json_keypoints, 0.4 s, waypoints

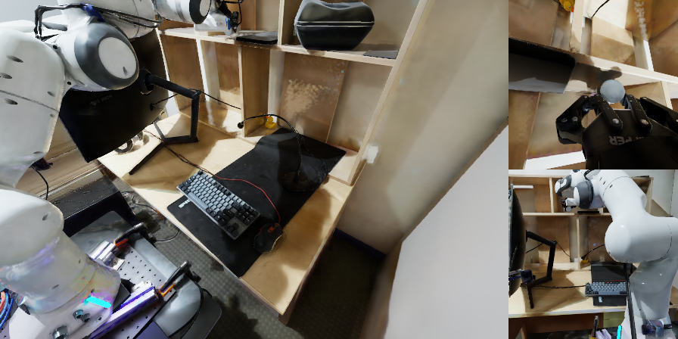R 909 238 519, 77 22 -60, -28 96 0, 41. Camera 95 -466 626, 62 44 -65, 58 -82 -1
{"arm": {"points": [816.1, 210.9, 590.8, 917.0, 208.4, 519.1, 900.3, 266.8, 519.3]}}

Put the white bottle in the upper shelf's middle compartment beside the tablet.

{"arm": {"points": [815.0, 210.6, 578.0, 910.7, 227.4, 506.8, 904.9, 247.5, 506.8]}}
